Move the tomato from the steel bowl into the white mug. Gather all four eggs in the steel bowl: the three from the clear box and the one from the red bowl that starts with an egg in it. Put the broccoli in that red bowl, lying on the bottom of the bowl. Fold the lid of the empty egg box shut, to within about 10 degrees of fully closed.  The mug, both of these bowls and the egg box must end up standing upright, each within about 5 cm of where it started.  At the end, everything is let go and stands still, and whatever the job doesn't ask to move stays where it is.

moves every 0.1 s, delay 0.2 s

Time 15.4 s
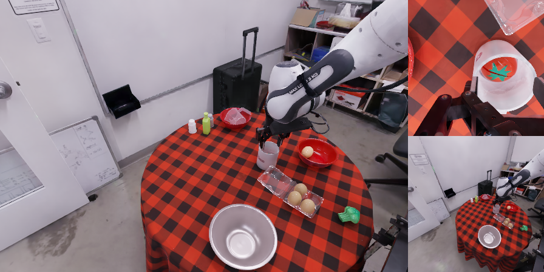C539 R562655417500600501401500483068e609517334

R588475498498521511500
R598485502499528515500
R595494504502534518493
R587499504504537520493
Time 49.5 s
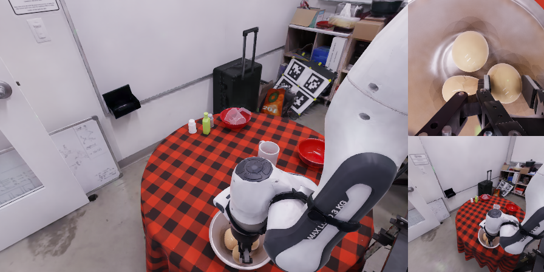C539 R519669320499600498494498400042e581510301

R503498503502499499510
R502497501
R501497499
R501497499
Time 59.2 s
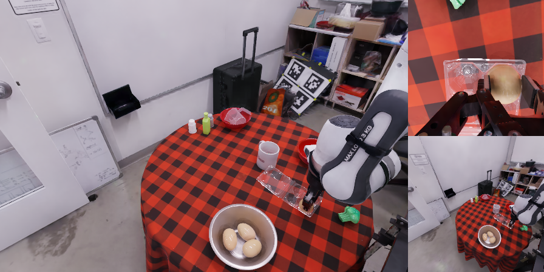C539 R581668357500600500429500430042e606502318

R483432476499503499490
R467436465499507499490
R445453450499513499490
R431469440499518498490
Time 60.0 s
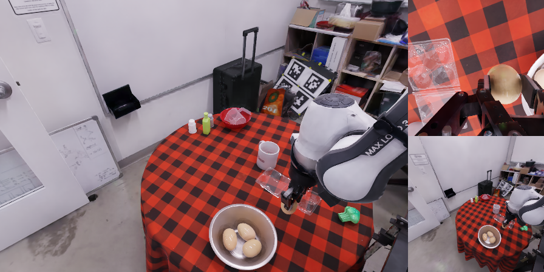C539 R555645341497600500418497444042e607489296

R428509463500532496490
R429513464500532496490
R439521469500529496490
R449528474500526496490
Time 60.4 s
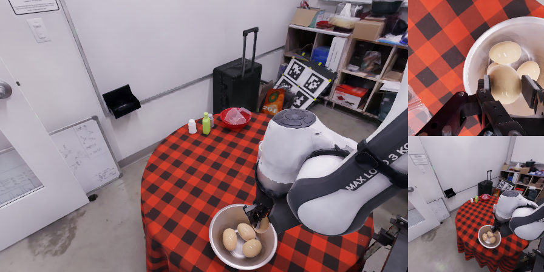C539 R530645328497600500405497470042e597492291

R467536485500521496490
R481541493500517496490
R495539502501513496490
R502535507501509497490
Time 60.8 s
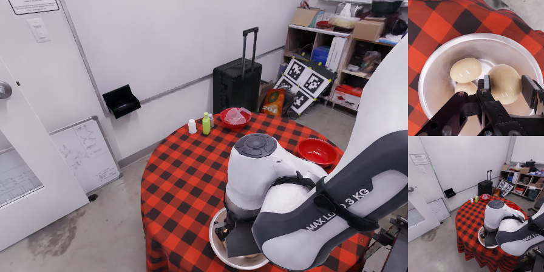C539 R515653319498600499400498492041e586501288

R503526507502506498490
R502519505502505499490
R502512503501504500490
R503508501501503500490
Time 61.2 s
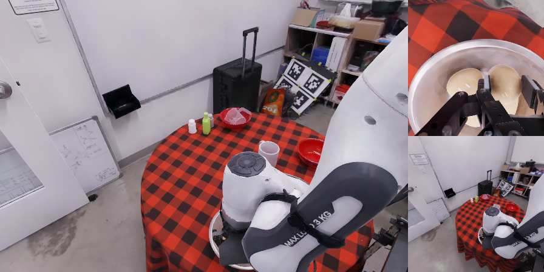C539 R515664319500600499400500499041e579508289

R503503500501503499490
R502500499
R501497499500503500514
R500496499500502500514
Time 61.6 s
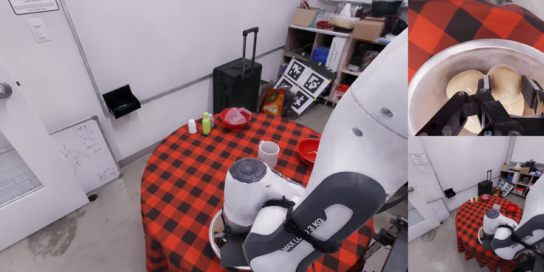C539 R516668320500600500400500500041e577510290

R500496499500502500514
R501496498500502499510
R501496498
R501496498
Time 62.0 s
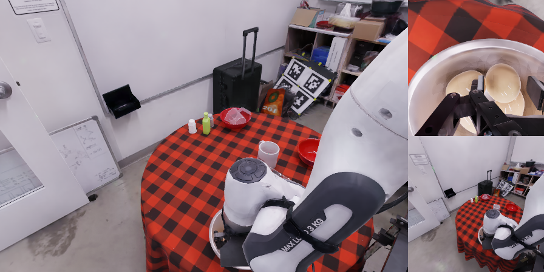C539 R516668320500600500400500501055e577511290

R501497498
R501497498
R502497498
R502498498
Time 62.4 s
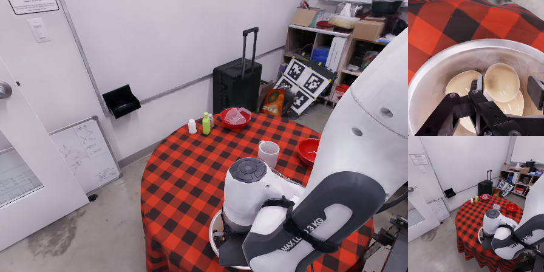C539 R516667320499600500400499503056e577510290

R502499500
R502500501
R502500502
R502500502
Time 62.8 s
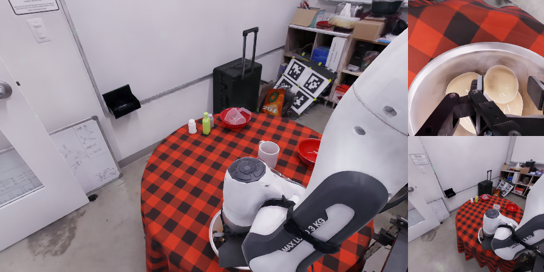C539 R516667319500600499400500502056e577510289

R502500502
R501500501
hold
hold
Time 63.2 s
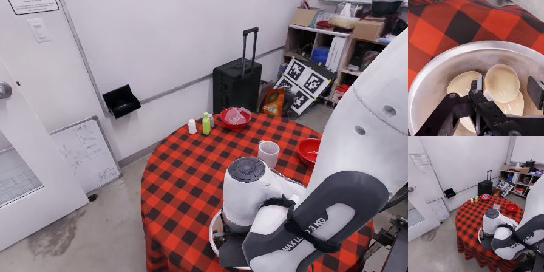C539 R516667320501600499400501502056e577510289

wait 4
R507479500
R513458499
R526445503500497501500
R537439506500495501500
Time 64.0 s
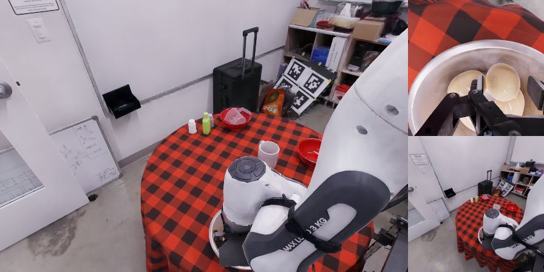C539 R517665320501600500400501502056e579508289

R562453514500487501500
R583469521499479500500
R592485526499471500508
R590493531499465502508
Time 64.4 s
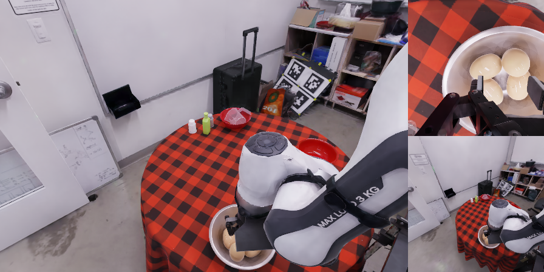C539 R527651323501600501400501496056e590497287

R583497531500460503511
R577497529500457504500
R574496527500454504509
R573495526500452504505
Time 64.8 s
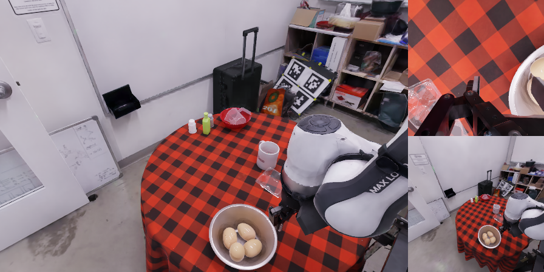C539 R555650331504600499407503464066e603490293

R573494527500451504509
R574493528501451504505
R573494530501452504507
R573494531502453504500
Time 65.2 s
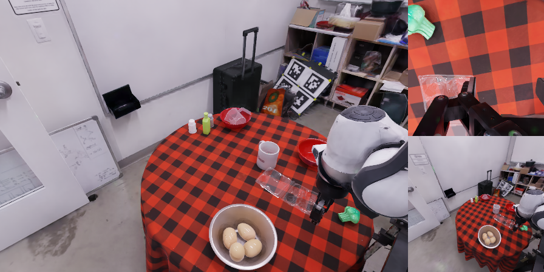C539 R580651338504600498432501426075e614487299

R567498531502455504500
R562501531502457504500
R548506527502463504500
R537510524502467504500
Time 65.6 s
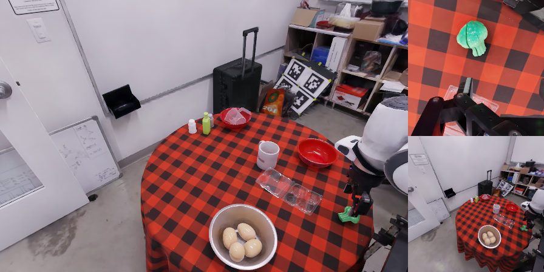C539 R604651345503600497471498404080e625485303

R520515515502476504500
R508520509502482503500
R499517507502489503500
R496512508502493503500
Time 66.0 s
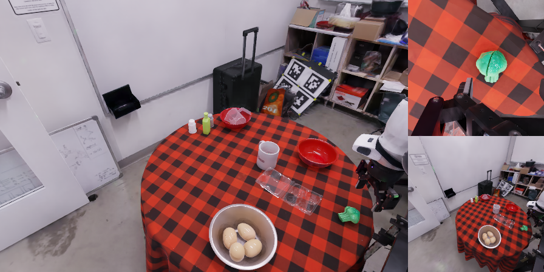C539 R618652348502600498500498400080e631486307

R496507511503495502500
R496504513503496502500
R496502514503496502500
R496502514503497502500
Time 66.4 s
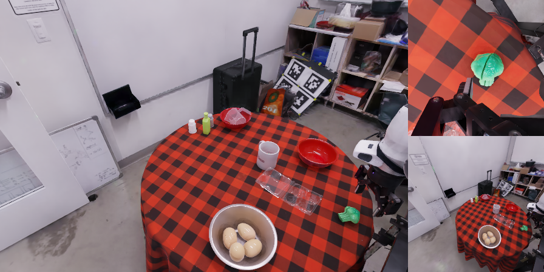C539 R618655347502600497505497400080e631488311

R497502512503497502500
R499503508
R501503503
R502502501
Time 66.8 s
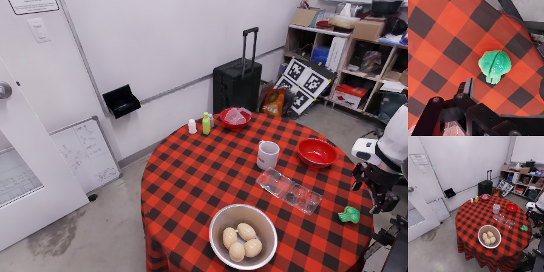C539 R617655350500600500508500400080e630489312

hold
hold
hold
R500498500
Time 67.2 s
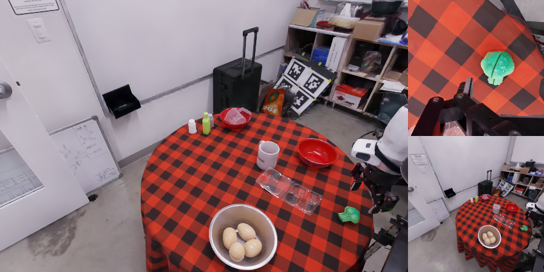C539 R617656350500600500509500400080e630489313

hold
hold
R500498499
R500498499
R500498499
R499498499
R499498499
R499498499
hold
R500499498
R500499498
R500500498
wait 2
R498517500499501500500
R497534502
R496545502500502500500
R497552503500503499500
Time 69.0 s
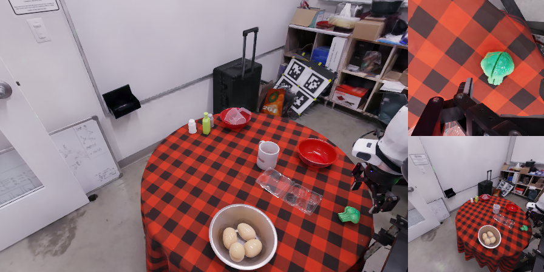C539 R617657350500600500508500400080e630490314

R498550504499503498500
R499544505500503498500
R500535507500503498500
R501528507501503498500
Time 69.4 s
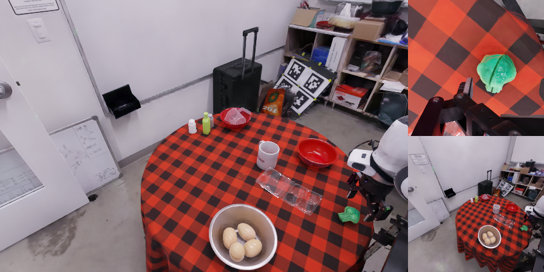C539 R616667349499600499508500400080e626498324

R502523505501503498500
R503519502501503498500
R502516502501503498500
R502513503501503498500
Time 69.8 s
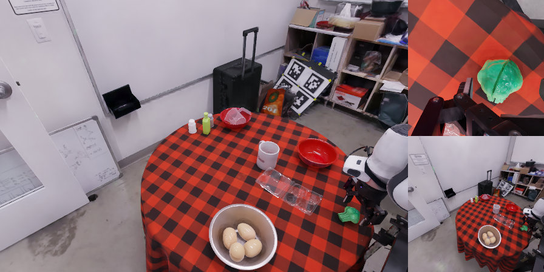C539 R616673349499600499508499400080e623504329

R502510504501503498500
R502509505501503499500
R502509505501503499460
R502509505501503499460
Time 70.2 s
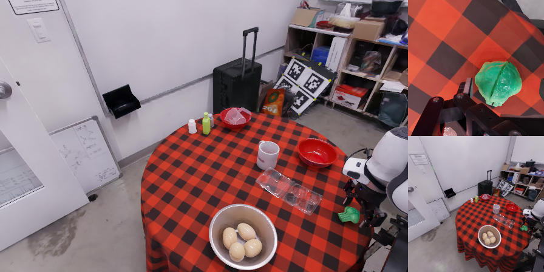C539 R616674348499600499508499400080e622505331

R501508503501502498460
R500506502501502499460
R499504500501501499460
R499503500500500500460
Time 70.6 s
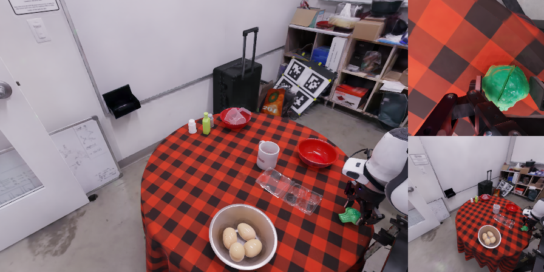C539 R617675349500600500506500400057e621507331

R500503500500500500460
R500503500499500500460
R500503500
R500503500
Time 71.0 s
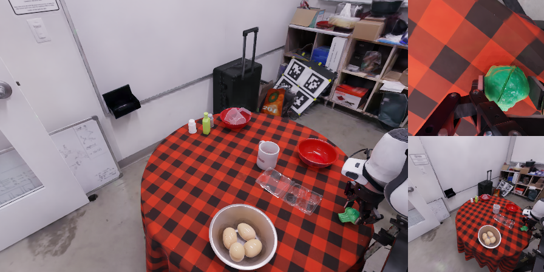C539 R616675350500600500506500400054e620506331

R500503500
R500503500
R500503500
R500503500
R500503500
R500503500
R500503500
R500503500
R500503500
R500503500
R501488497
R502473494
R502458504
R502444513
R502441539499501500490
R502443559
R504458580500501500490
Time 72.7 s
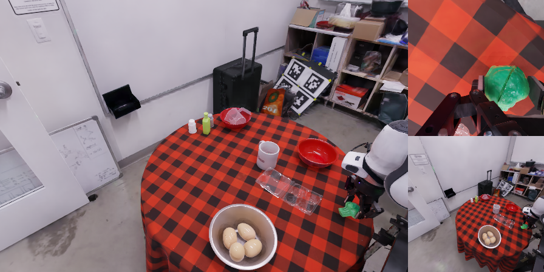C539 R616669353500600500505500400054e623501326

R506472593
R504489598498500500490
R500500600
R497510597497500501490
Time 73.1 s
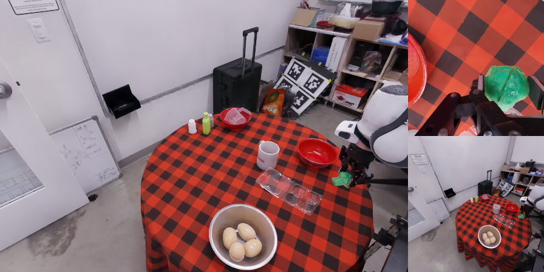C539 R616656377500600502501502400054e633495321

R496516595497500501490
R496521582497500501490
R497524571497500501490
R499528554497500501490
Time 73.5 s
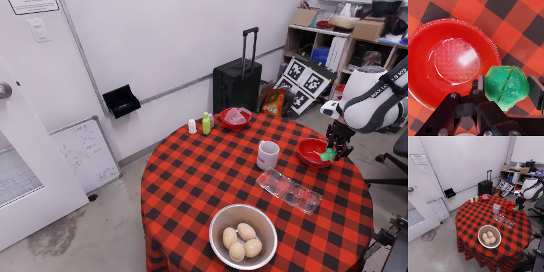C539 R617656405501600503498503400054e635503331

R501530542497500501490
R502532526497499501490
R504532514497499501490
R505526505497498501490
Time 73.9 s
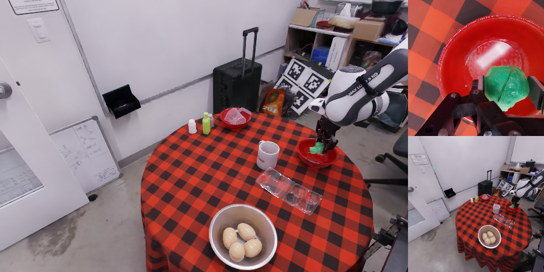C539 R616664421501600502496502400054e634515340

R506519501
R506511500
R507506499
R507501501
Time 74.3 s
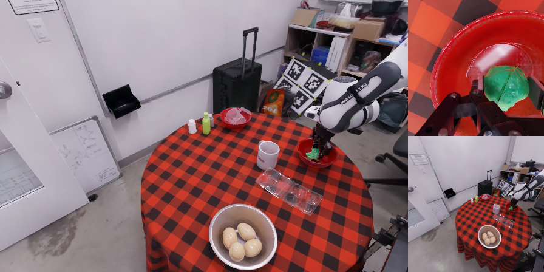C539 R615674421501600500495500400054e634523345

R507499501
R507499501501498501515
R507498501501498501515
R507499501500498501515
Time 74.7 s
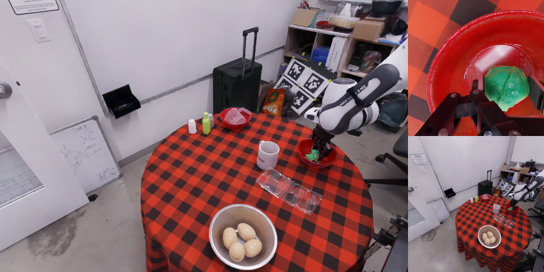C539 R615675421501600499495499400054e634524345

R507498500500498501510
R506497500
R504497500
R501497499
